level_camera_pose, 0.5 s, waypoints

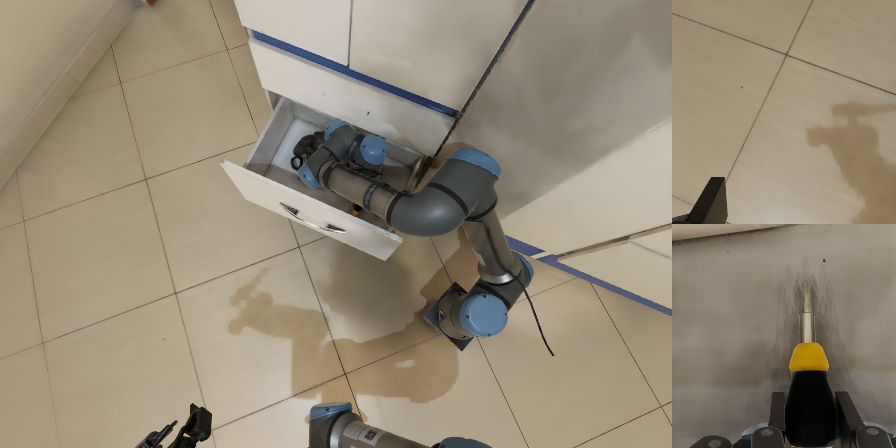R 84 1177 386, -8 97 -24, -86 5 50, 27. L -318 767 -208, -38 86 35, 71 3 71, 88. Camera 1269, 0 97 26, 100 0 0
R521794346492597476414505550027 L421692198462586535571503571088

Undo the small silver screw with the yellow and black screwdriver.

R536793352504600493410507543000
